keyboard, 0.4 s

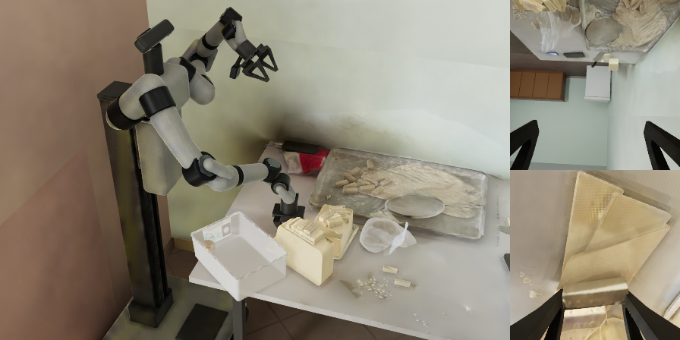R 111 1290 1514, 0 100 -8, 98 -1 -18, 47. L 51 839 1795, 72 63 -28, 33 3 94, 89. Camera 1317, 0 56 83, 100 0 0

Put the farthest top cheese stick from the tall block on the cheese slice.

R> z18
